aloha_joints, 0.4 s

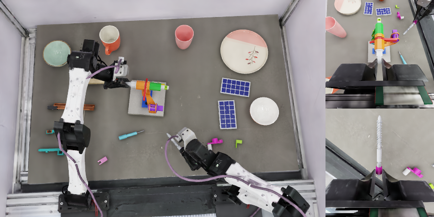R joints 50 60 32 -30 1 14, 146 -119 66, 34 41 -84, 61 -78 -14, 18. L joints -9 135 139 -92 59 87, 428 107 184, -13 -84 -52, -99 14 3, 13. Camera -14 -11 1441, 26 -1 -97, -5 -100 0
[-0.164, 2.358, 2.419, -1.602, 1.022, 1.515, 0.15, 0.880, 1.040, 0.562, -0.516, 0.020, 0.246, 0.21]

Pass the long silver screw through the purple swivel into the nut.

[-0.164, 2.358, 2.419, -1.602, 1.022, 1.515, 0.00, 0.972, 1.077, 0.582, -0.339, 0.135, 0.596, 0.00]
